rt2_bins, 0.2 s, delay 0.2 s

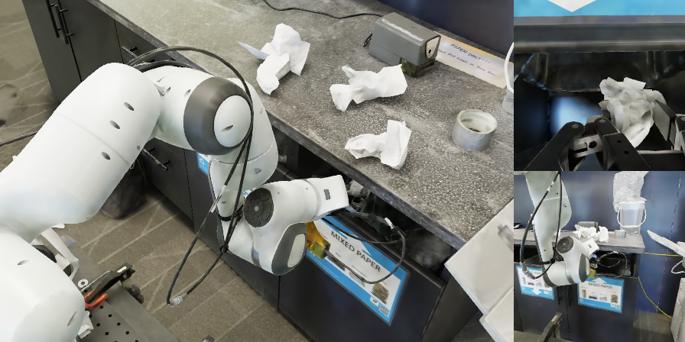R 719 -36 -125, 86 -6 -51, 6 100 -1, 46. Camera -28 -452 752, 51 50 -70, 70 -72 0

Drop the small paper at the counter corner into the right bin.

0 143 127 125 128 120 128 239
